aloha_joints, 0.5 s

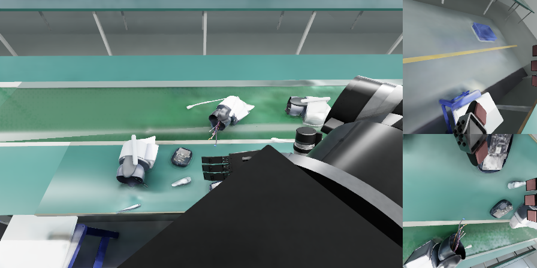R joints 80 -39 -108 -92 -28 -45 29, 319 -403 112, -7 63 -77, 98 17 6, 105, tips -36 86 165, 36 199 219, 30 226 194, 32 246 163. L joints 78 70 120 112 59 -75 136, 462 514 226, 74 -14 -65, -16 -99 4, 117, tips -33 -92 163, 54 -218 212, 49 -244 186, 46 -262 154. Torso joints 12. Base. Head -40 52. Camera 97 -42 908, 48 -40 -78, -64 -77 1
[1.360, 1.224, 2.088, 1.956, 1.035, -1.311, 2.371, 0.96, -0.033, -0.092, 0.163, 0.054, -0.218, 0.212, 0.049, -0.244, 0.186, 0.046, -0.262, 0.154, 1.405, -0.684, -1.879, -1.606, -0.481, -0.777, 0.498, 0.90, -0.036, 0.086, 0.165, 0.036, 0.199, 0.219, 0.030, 0.226, 0.194, 0.032, 0.246, 0.163, 0.012, 0.000, 0.000, 0.000, -0.699, 0.902]

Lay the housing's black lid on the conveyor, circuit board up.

[1.360, 1.224, 2.088, 1.956, 1.035, -1.311, 2.371, 0.96, -0.033, -0.092, 0.163, 0.055, -0.218, 0.212, 0.049, -0.244, 0.186, 0.046, -0.262, 0.154, 1.374, -0.727, -1.916, -1.626, -0.532, -0.772, 0.419, 0.90, -0.036, 0.086, 0.165, 0.036, 0.200, 0.219, 0.030, 0.225, 0.194, 0.033, 0.246, 0.163, 0.012, 0.000, 0.000, 0.000, -0.698, 0.904]
